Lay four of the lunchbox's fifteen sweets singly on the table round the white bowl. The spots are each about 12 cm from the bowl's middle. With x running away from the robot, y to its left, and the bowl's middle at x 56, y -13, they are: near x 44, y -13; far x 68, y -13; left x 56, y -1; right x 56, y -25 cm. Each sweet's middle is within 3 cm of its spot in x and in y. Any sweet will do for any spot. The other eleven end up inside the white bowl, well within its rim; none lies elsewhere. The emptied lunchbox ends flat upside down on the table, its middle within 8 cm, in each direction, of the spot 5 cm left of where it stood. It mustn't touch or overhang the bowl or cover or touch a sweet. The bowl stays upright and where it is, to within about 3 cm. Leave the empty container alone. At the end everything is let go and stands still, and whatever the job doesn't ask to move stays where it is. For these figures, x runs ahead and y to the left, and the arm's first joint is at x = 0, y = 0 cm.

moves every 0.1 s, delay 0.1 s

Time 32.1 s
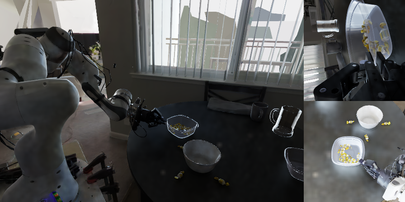C524 R522629465595529492471596502009e399522421

R502467498
R500463497
R497461497
R496461496
R496469496
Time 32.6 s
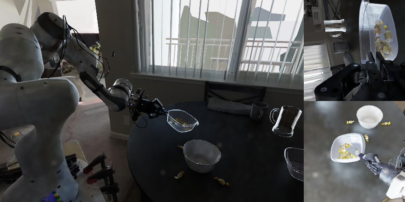C524 R522614465595530492470595502006e399512417

R496477497
R499489498
R500495498
R500497498
R500497499
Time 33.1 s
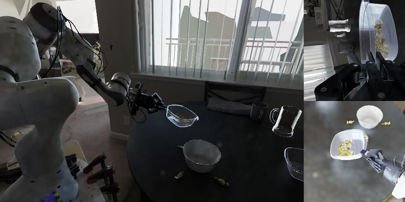C524 R521607464595530492470595502006e398505413

R500497500
R500497500
R500497500
hold
hold
hold
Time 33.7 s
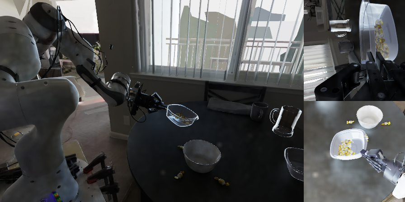C524 R521607464595529492471596502006e398505413

hold
hold
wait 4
R501500494
R501501488499500500494
R502500474497499500494
